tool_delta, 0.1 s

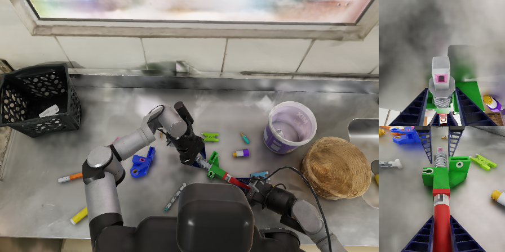R 201 1153 260, -77 43 48, 53 0 85, 24. L 66 1152 343, 39 89 -25, 53 1 85, 44. Camera 1181, 1 92 40, 100 -1 0

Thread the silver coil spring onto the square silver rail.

R500500500500500500476 L497499477498501498501
